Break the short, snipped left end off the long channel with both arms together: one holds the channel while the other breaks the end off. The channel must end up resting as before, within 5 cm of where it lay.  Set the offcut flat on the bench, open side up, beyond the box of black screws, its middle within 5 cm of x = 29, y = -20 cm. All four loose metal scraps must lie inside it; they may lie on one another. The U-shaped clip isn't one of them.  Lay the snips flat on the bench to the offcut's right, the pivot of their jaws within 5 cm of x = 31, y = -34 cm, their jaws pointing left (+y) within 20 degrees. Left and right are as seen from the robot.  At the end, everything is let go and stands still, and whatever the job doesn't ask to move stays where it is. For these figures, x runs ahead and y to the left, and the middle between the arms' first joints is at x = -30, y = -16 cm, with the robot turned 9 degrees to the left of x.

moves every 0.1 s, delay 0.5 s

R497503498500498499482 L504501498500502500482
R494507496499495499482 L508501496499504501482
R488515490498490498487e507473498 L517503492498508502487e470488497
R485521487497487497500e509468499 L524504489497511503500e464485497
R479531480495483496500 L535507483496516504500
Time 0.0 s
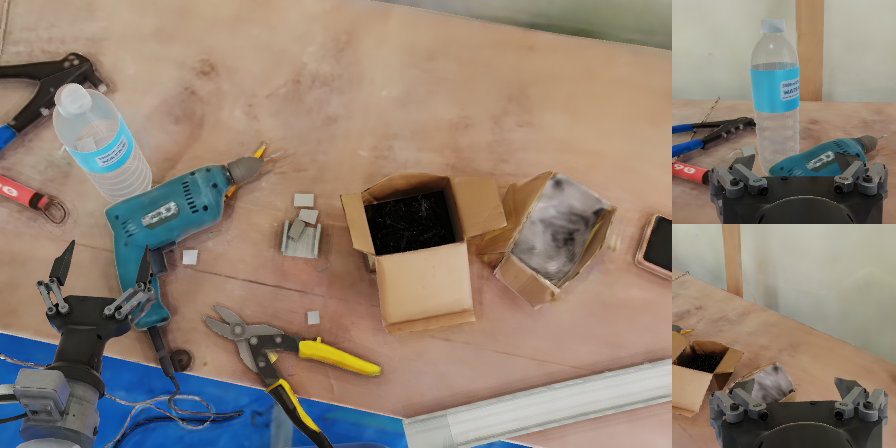C571 R602684310465557574590499543090e608656168 L433724325506530595600501494090e428697162

R474535478496478495500 L542507480496519504500
R469541474495474494500 L549509475495523505500
R466546471495471494500 L554509473494526506500
R464547469495469494500 L556510471494527506500
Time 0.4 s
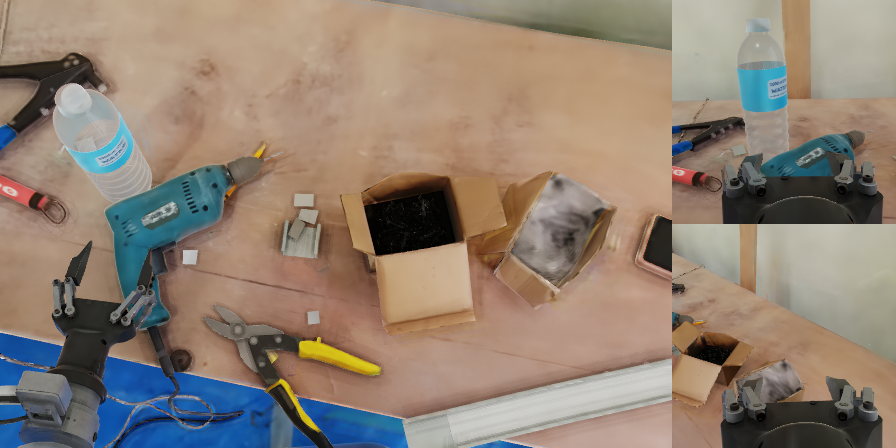C571 R598687308459559570585497552073e610652169 L438725323512531594599503486073e422695161

R464547468495469494500 L557508471495527506500
R464546467495469494500 L557508470495526505500
R465546466495469495500e526483547 L557507470495526505500
R468542469495471495500e524484550 L557507470495526506500
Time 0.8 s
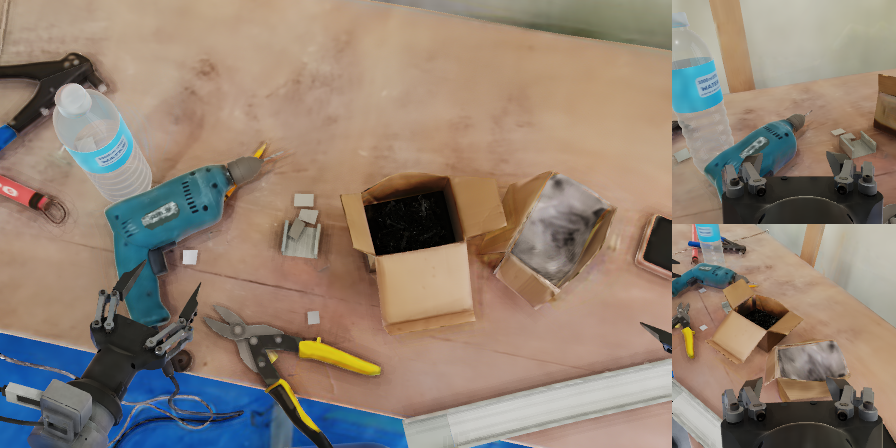C571 R587702299444566550562494578073e615644173 L456728314536539585590507458073e408689163

R472538471496474495500 L556506470495526506500
R477529477497479497500 L556505470495525505500
R481523481497483498500 L555506471494523506500
R488517487498488498500 L550505474494520506500
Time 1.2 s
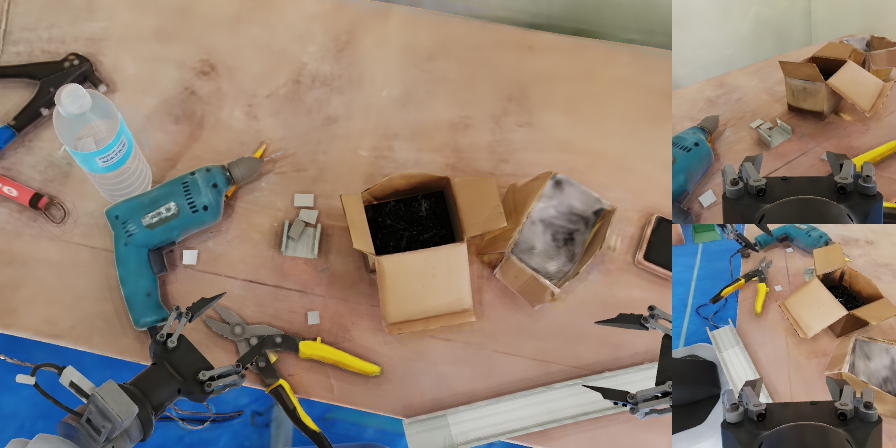C571 R572721286435574519522494597073e625639187 L478732301561549562567509427073e394687173

R492511491499492499500 L547502477495518505500
R497505495500496500500 L537502482496514505500
R499502498 L530502485497511505500
L522500491496505502500e568530483
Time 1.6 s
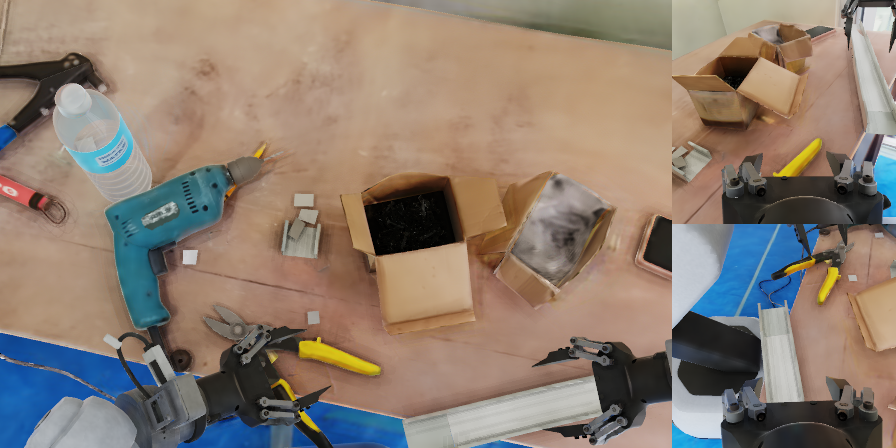C571 R562734276438578493487499599073e632635205 L500736288573560533537506407073e389695192

L515498495497502500500
L505501499
L502500499
hold
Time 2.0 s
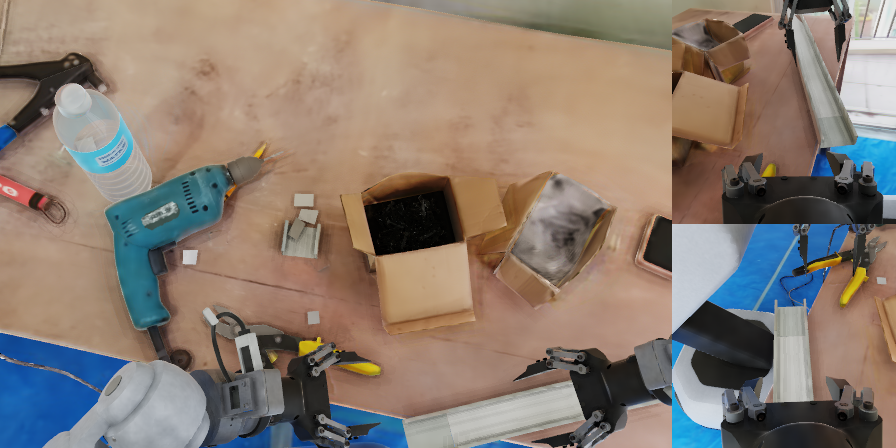C571 R559738274440578486477500597073e634635212 L517738279572568511512503401073e400707206

hold
R498504499
R496507499
R490514497
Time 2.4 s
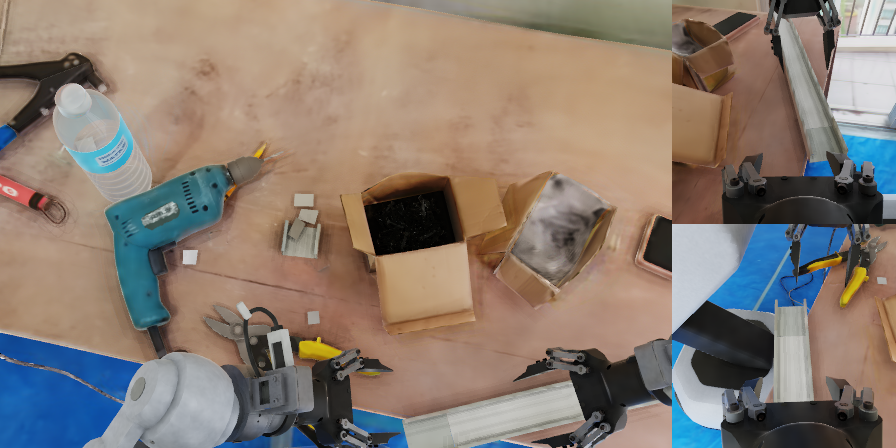C571 R559738273440578486477500597073e634634212 L521738277572569506509500400073e415714203

R486520497
R485522494
R485521494
R489515494
R493510495
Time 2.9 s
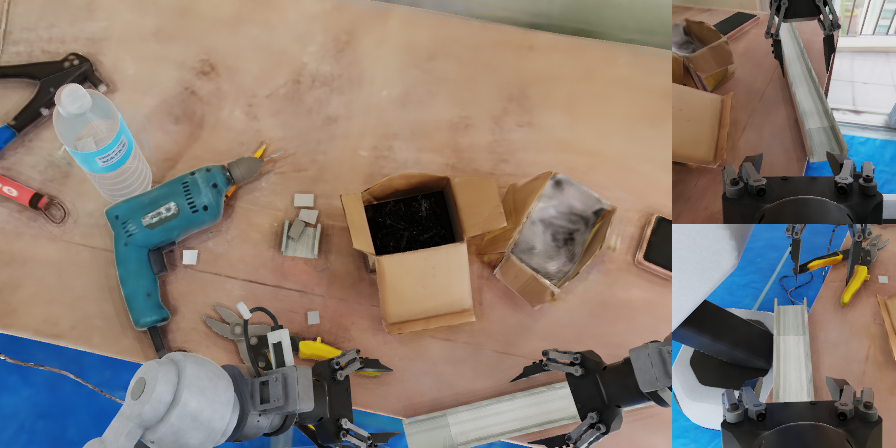C571 R558740274440579487477499597073e634634215 L521738277572569506509500400073e415714203

R497505498
R499502499
R500501500500500499460
R500501500500500499460
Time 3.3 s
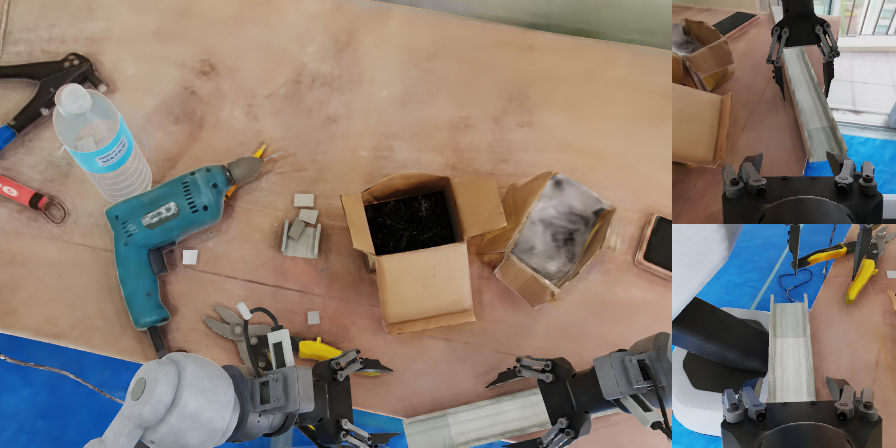C571 R552748272440579487477499597073e635634223 L521738277572569506509500400073e415714203

R499500500500499500460
R499499500500499500460
R500499500500500500460
R500500500500500500460
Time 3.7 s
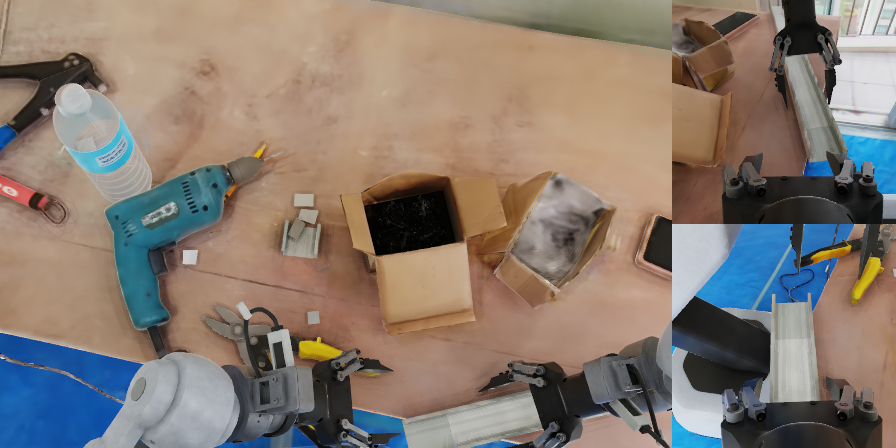C571 R551750272440579486477500597068e635633226 L521738277572569506509500400073e415714203

hold
hold
hold
hold
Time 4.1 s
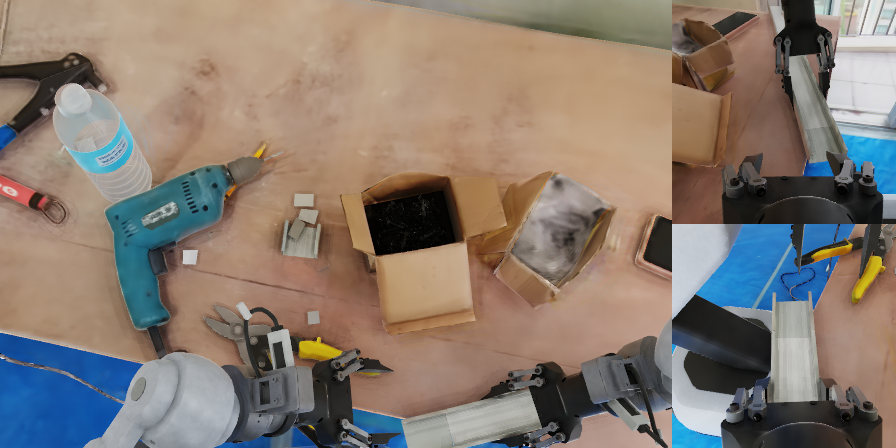C571 R550750272440579486477500597051e635633226 L521738277572569506509500400073e415714203

R500500502500501500490
R499500504500502500490
R498500509500505500490
R498500513500507500490
R498500515500507500490
R499500515500507500490
R499500512500506500490
R500501508500504500490
R500501504
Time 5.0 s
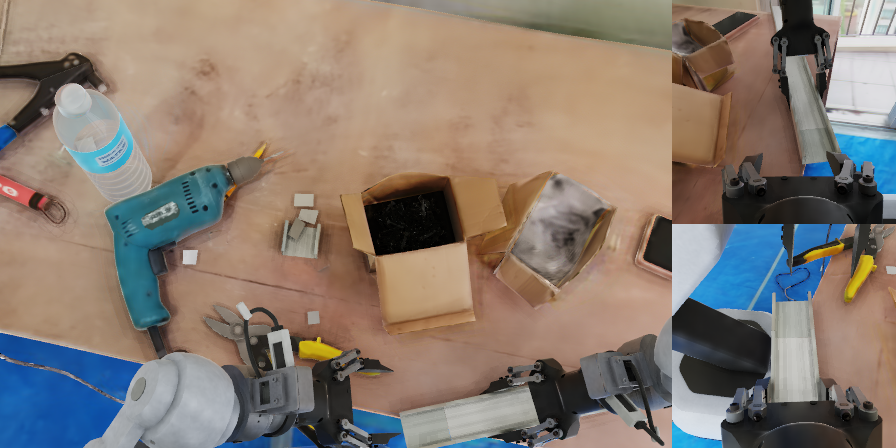C571 R550750274439579488481500598051e635633227 L521738276572569506509500400073e415714203

R501500502
R501500502
R501500502
hold
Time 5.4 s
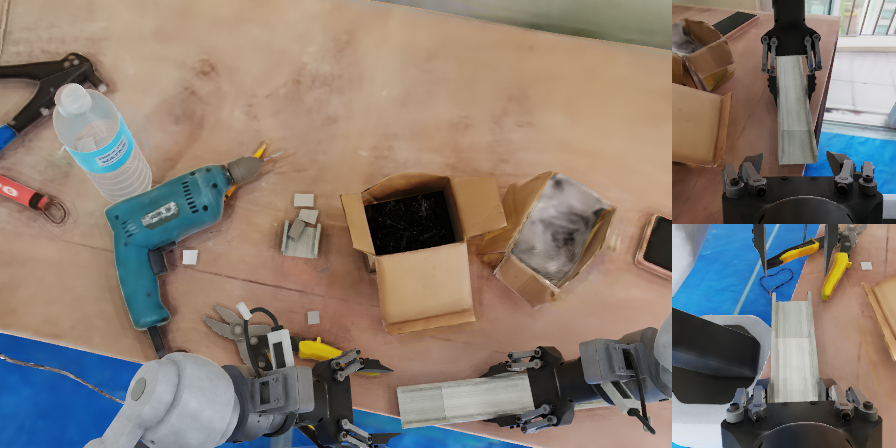C571 R549750278438578493489501599051e635633228 L521738276572569506509500400073e416714203

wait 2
L503503501
L506506501
L513513501500499500500
L518517501e523505490
L520519499e526505490
L520519500
L514515501
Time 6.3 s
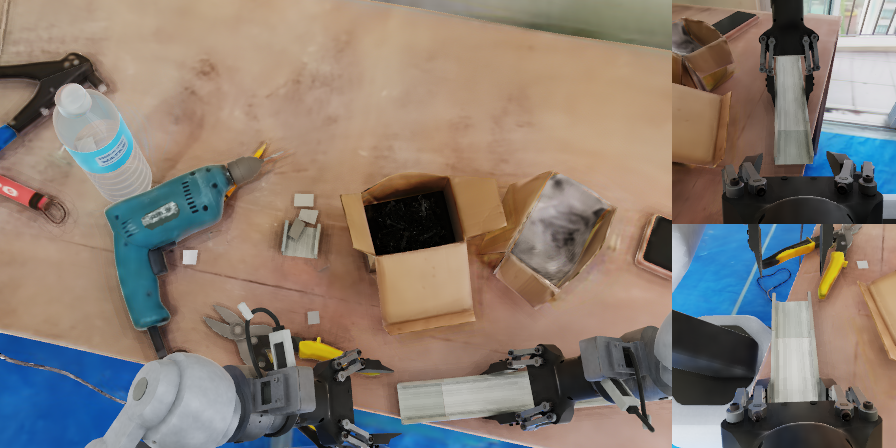C571 R549750279438578494490501600051e635633228 L522738277572569506509499400073e417714202

L510510500
L505505501
L502502501e508500495
L500501501500499500460e507500494
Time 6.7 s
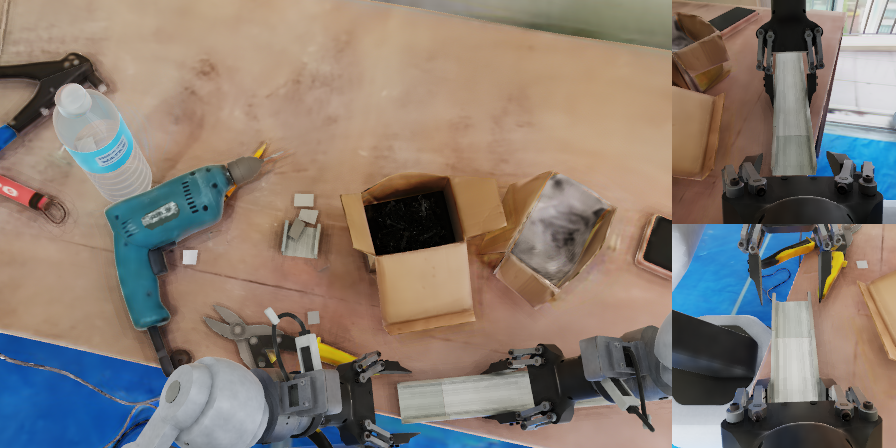C571 R549750279438578494490500600051e635633228 L529745277572569507510500400073e423716200

L500501501500499500460
L499501502500499500460
L500500500500500500460
L500500500500500500460
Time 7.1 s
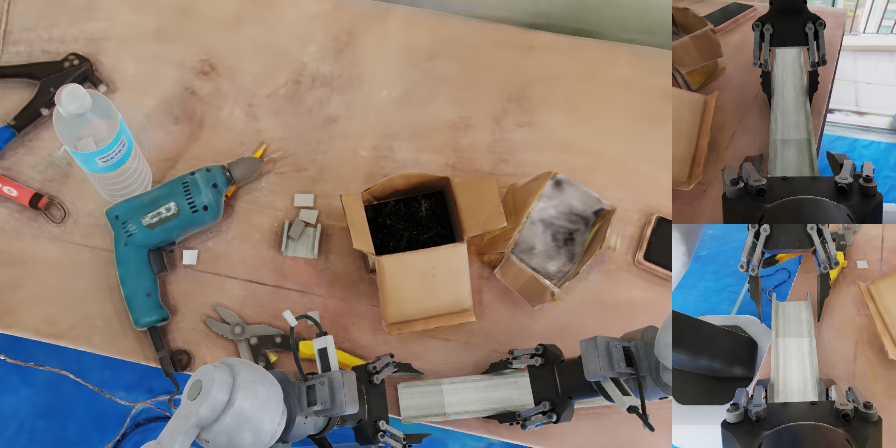C571 R549750279438579494490500600051e635633228 L532748277572569507510499400073e427717200

L500500500500500500460
L500500500500500498490
L500500500500500496490
L500500499501500492490
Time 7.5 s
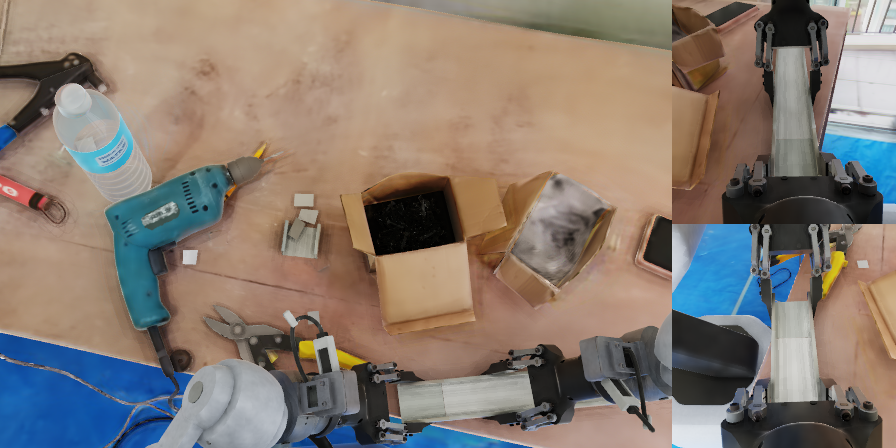C571 R549750279438579494490501600051e635633228 L532748277572569507511500401050e428717199

L499499499501500488490
L499499499501499487490
L499500499501499486490
L499500499501500486490e483493492
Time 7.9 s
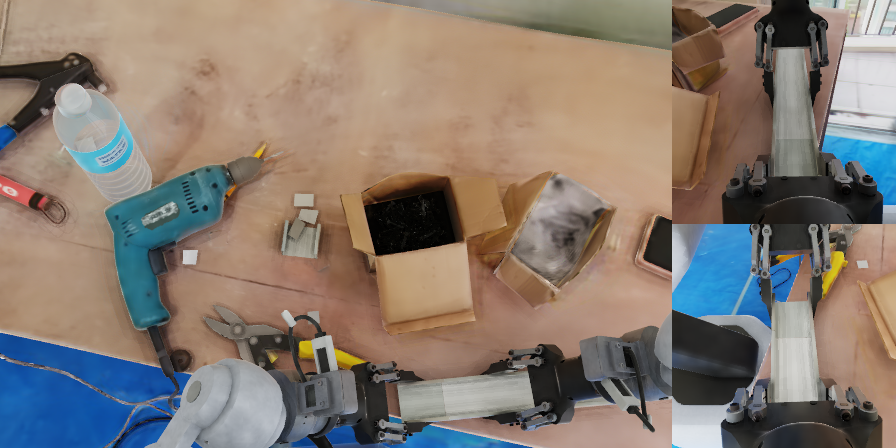C571 R549750279438578494490501600051e635633228 L532748278573568507510500401050e428716197

L499500499501500486490e480494497
L498499499502500488490
L496500499501500489490
R498499498 L490498500501499495490
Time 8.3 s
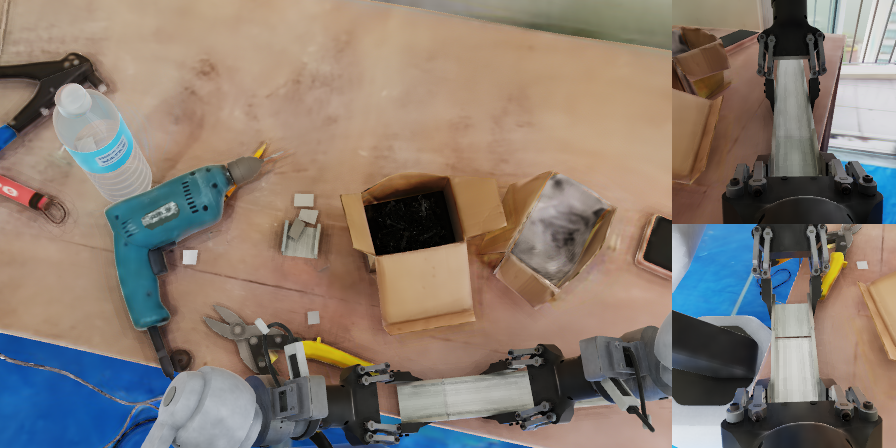C571 R549750279438578494490500600051e635633228 L532748278583555509511500401050e427714191

R498499498 L486497501e482495501
R499500498 L488485501500499505490e479496505
L490480500499500509490
L496476501501501507490
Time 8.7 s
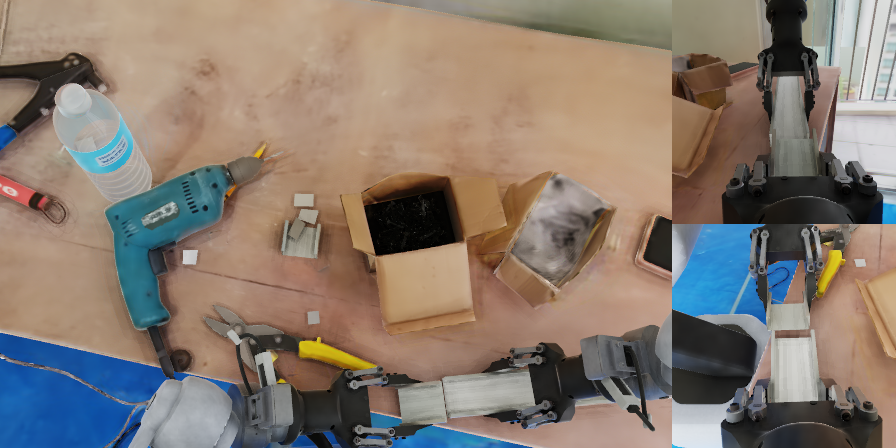C571 R550750280439579494491500600050e635633228 L532746277592538509510500400050e422712188

L497482501501501506490
L499491501501500503490
L501495502
hold
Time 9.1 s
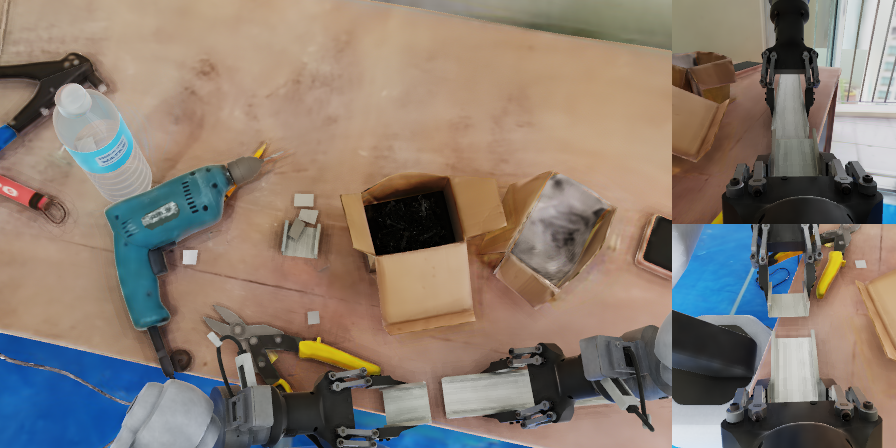C571 R549750280438579494491500600050e635633228 L527745276591541509511498401050e417710188

hold
hold
L501495506
L501491509501500500490
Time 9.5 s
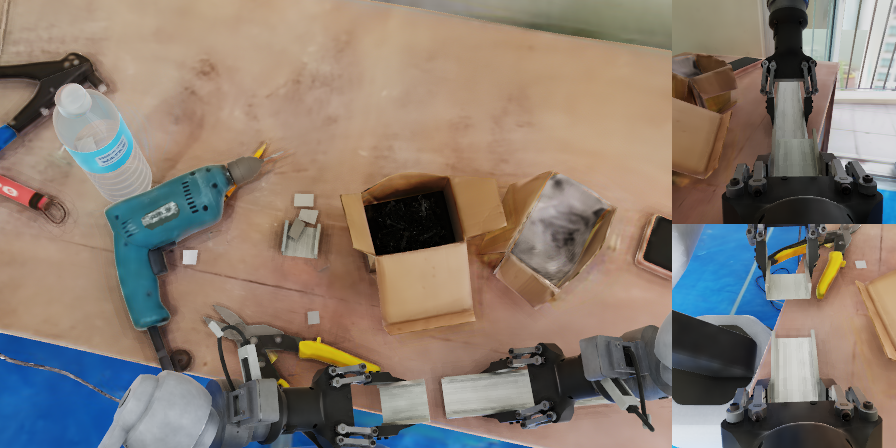C571 R549750279438579494491500600050e635633228 L526739276588547509510499401050e415711191

L502482520503501500490
L503476529503501500490
R500500498500499500490 L505468542504500500490
R501500496500498500490 L506465550504501500490
R502500492500495500490 L505466557505501500490
R502500488501494500490 L504470561504500501490
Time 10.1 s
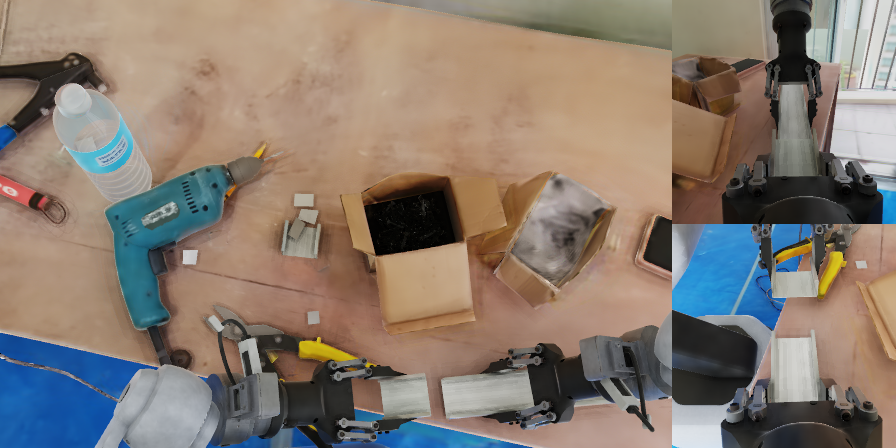C571 R549750279438579494491500600050e635633228 L526737279588547509510500401050e416712194

R503500488501493499490 L502476563e502497570
R503499487500493500490 L501479565502499501490e498490570
R502499492500495500490 L496490566500499503490
R502500496 L495493566499498503490
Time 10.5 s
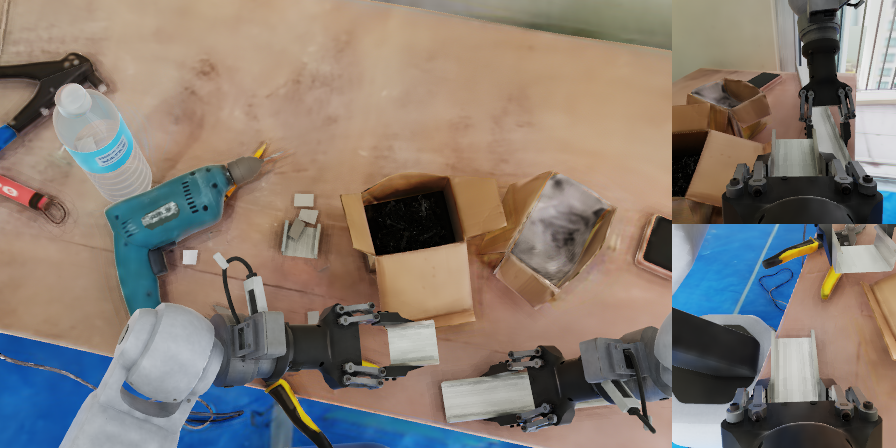C571 R549750278438578492488501599050e635633228 L528725295588547510509504400050e419716212

L492501566497496504490
L490506565496495504490e497476552
L487516563495493505490e494476544
L483525560495492506490
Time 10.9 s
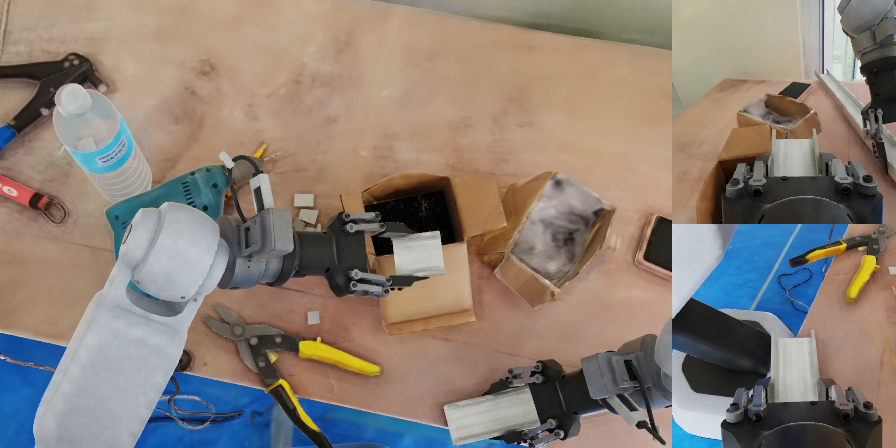C571 R550750272440578486478501598050e635633227 L529716319587548511509507401050e421715238

L484535550495490506490
L485541544496488506490
L488547532496488506490
L490549524497489505490e504501501
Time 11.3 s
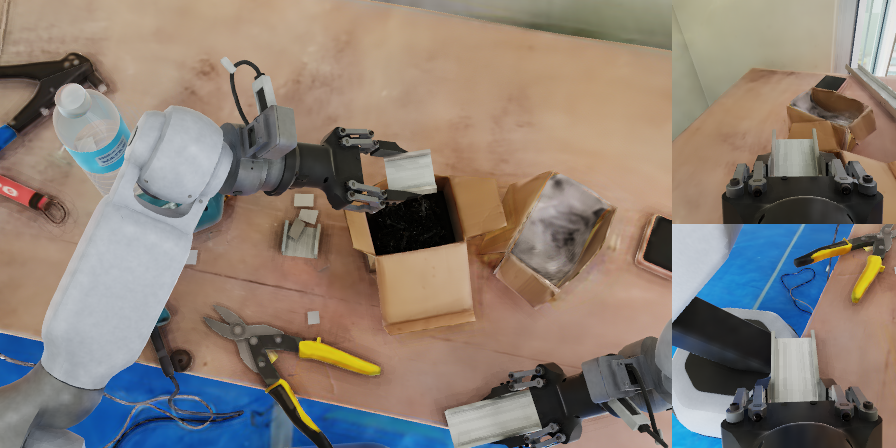C571 R550750271440579485477501597050e635633226 L527717345584553514514504401050e423708258

L494545513498492503490e500502498
L494541507499495503490
L497529503499497501490
L500520500
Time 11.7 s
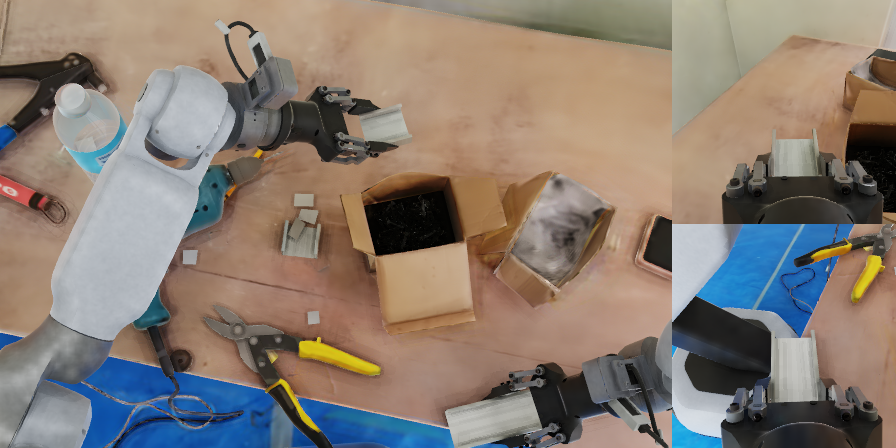C571 R550750271440579486477501597050e635633226 L520731365576561523528500404050e425704267

L501511500
L500506500e492496503
L501502500e490494505
L498502501
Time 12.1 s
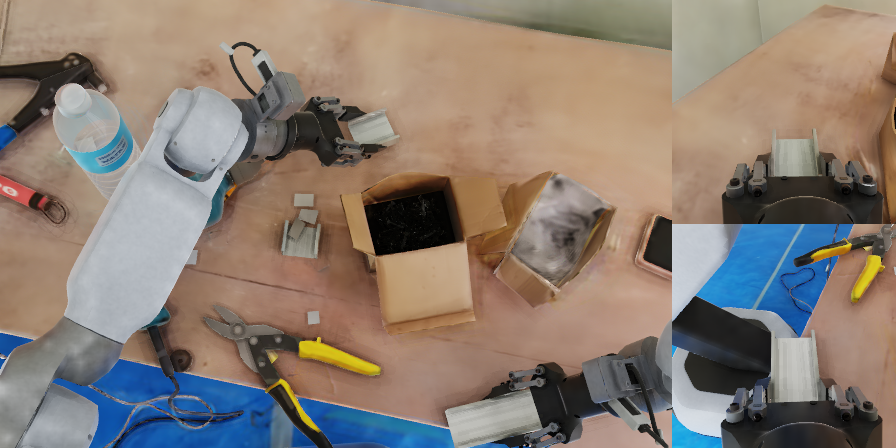C571 R551750271440579486477500597050e635633226 L518747371571565529538500408050e426705266

R500500501500499500520 L499501501500500501521
R500500501500499500520 L499501501500500501521
R500500501500499500518 L499501500500500500519
R500500499500500500506 L499500501500500500506e495497502
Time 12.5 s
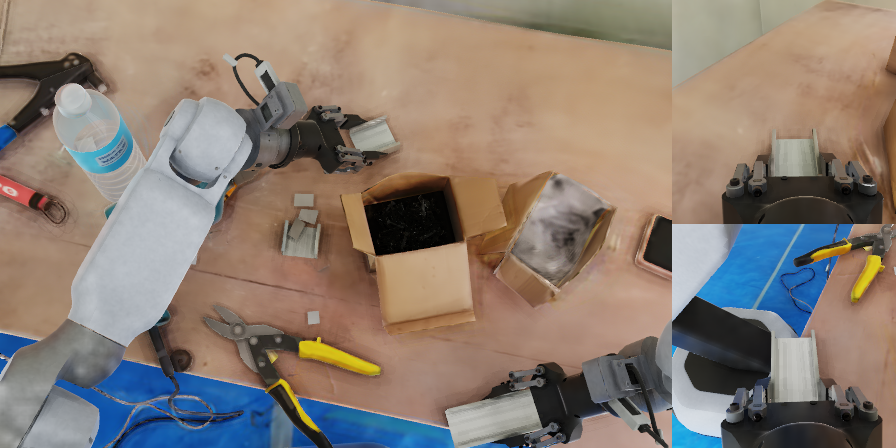C571 R551750271440579486477500597050e635633226 L518752370571564529539499408050e426705266

Le495497502
hold
hold
hold
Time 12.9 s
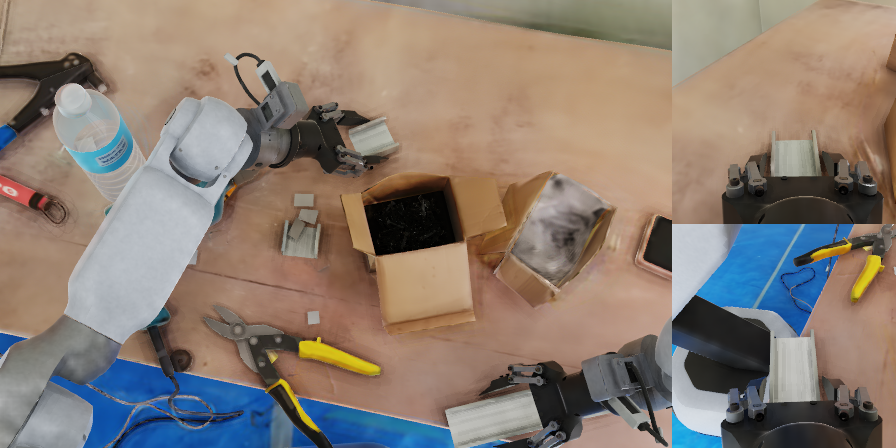C571 R551750272440579485477500597066e635633227 L518752370570565529539499408066e425704267

R500497500 L500497499
R501493500 L499494499
R500487502 L494487496502500501500
R498483503 L490483494503501501500
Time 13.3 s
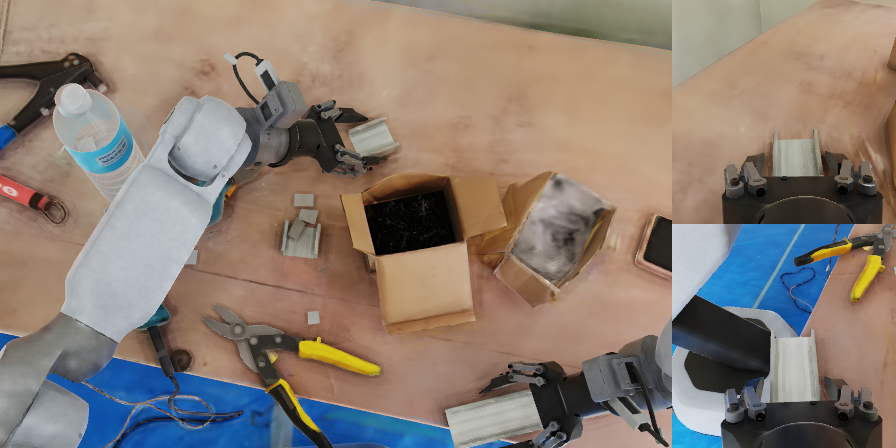C571 R551750272440579486477500597069e635633226 L518752371570565529539500408070e424703267

R488478504498503499500 L481479487506502502500e470496489
R480476505496505498500 L474477482508502504500e462495483
R466477506496506497500 L464479473509503506471
R458480506495508495500 L462479467509504506471
R446484506494510494512 L453482464506503506479
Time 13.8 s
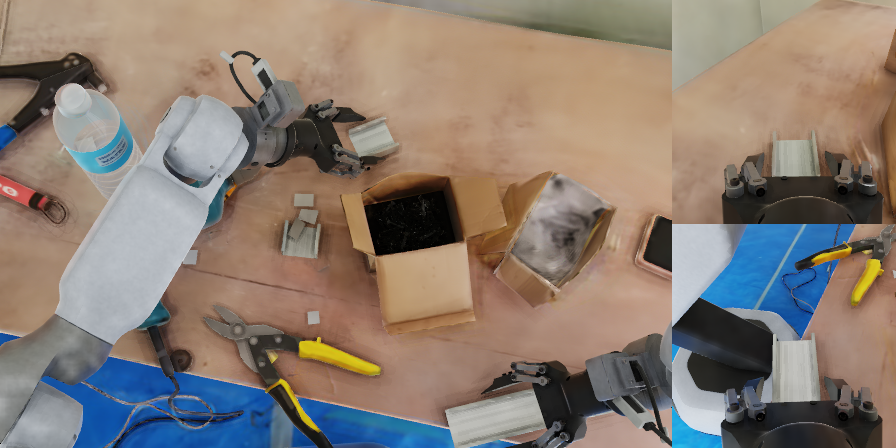C571 R551747271440579485477501597069e635634224 L516749370570565530539501408070e421703266

R440489508494511493512 L451481464505503505494
R438493508495511491509 L450482464502503504500
R439496510497512489500 L450483464500503504500
R440499512498514487500 L448483467499502504500
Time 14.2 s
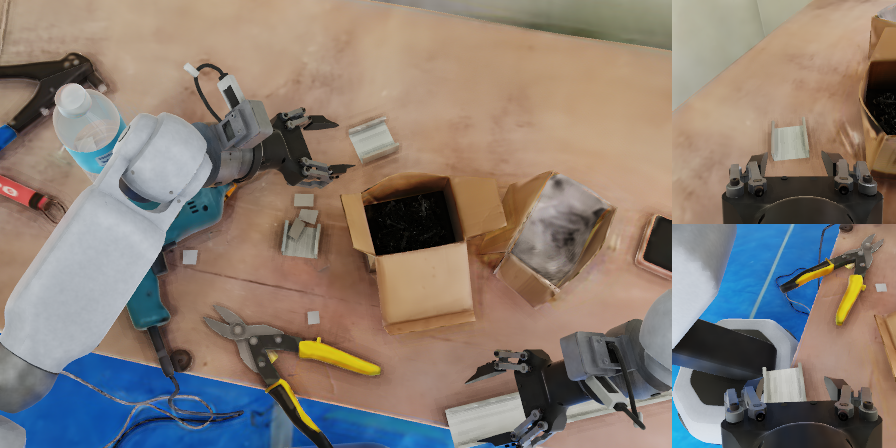C571 R542739274443581485487508599069e635634227 L504741362567566535536513407054e407701259

R441501515499515486500e426480609 L447485468497501504500
R445507522502517481500e406481606 L445487470496501504500
R444511526503519478500e384484599 L444489473496501504500
R447514526504519478500e376483581 L441492480495500505500
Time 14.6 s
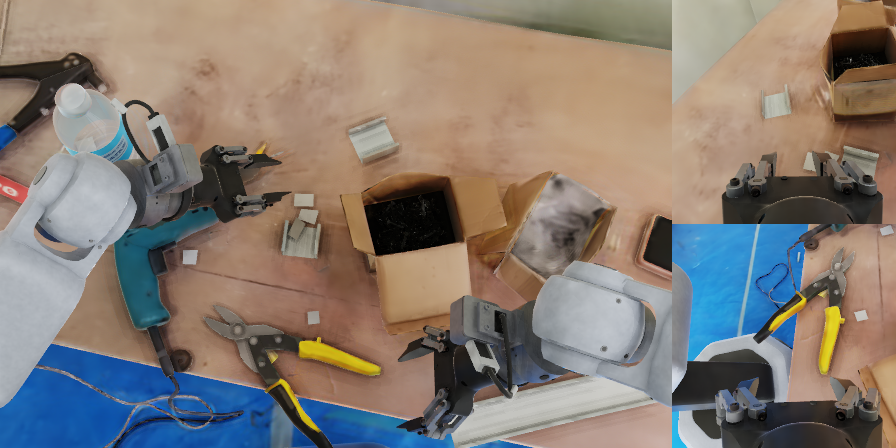C571 R518735279450586489508517598081e629632256 L483735348563570535531519407041e388695245

R451516525504518479500e376483561 L440494484494499504500
R464516520504513484500e402487536 L438497495494499503500
R475513516504507491500 L437501503494499504500
R491511510502504496500 L440503517494498503500
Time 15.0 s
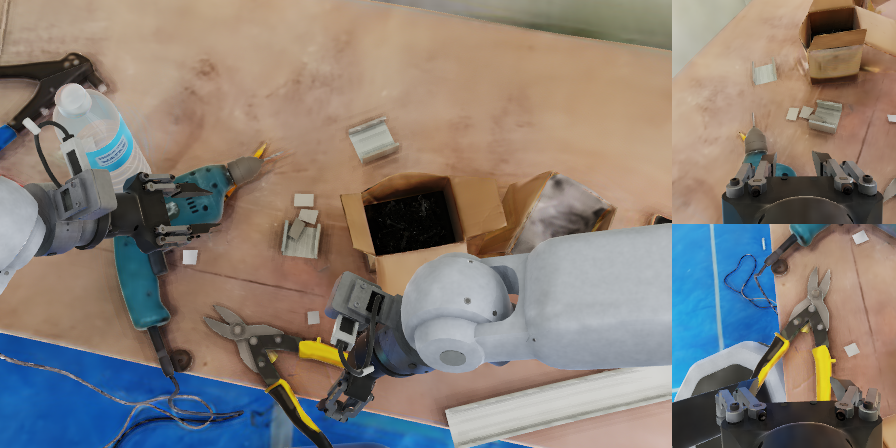C571 R498736285464593496531516594081e606628291 L461730335559575530528516405041e374683233

R495509504 L442505527495497502500
R500506502 L449508538496497501500
R500503500 L455508544496498501500
Re495495500 L464507549497498500500e513498551
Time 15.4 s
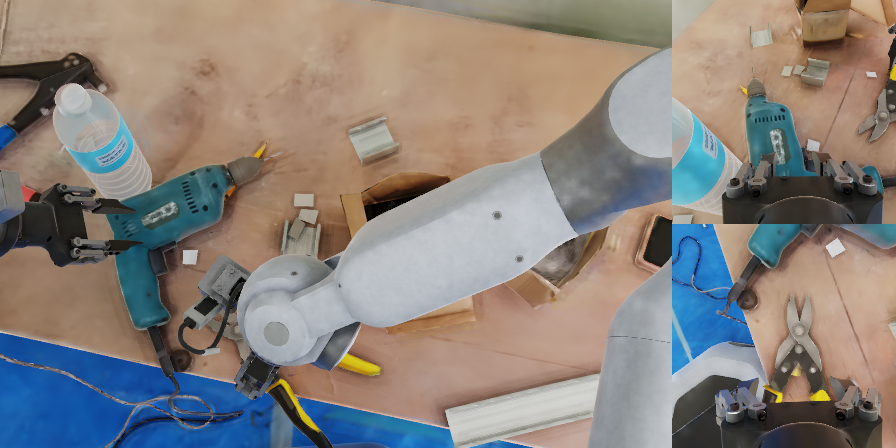C571 R482742292487599505552503585081e568623312 L437729329555580523527509404041e366672227

Re495495500 L467507552497497500500e514492553
L473507544497498501500
L480506537
L487503525
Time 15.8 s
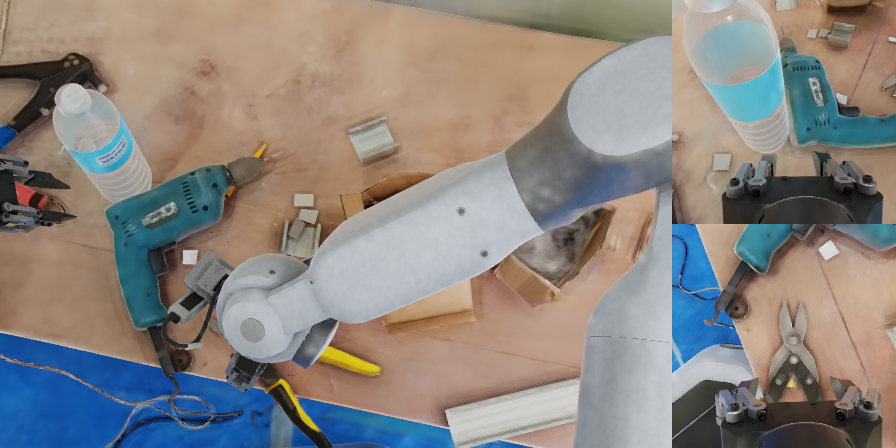C571 R480744294489599507554500584081e563624313 L416731340552583518528503404041e367670236

L491502517499498500500e504488518
L495501508e499489509
L496501502
hold
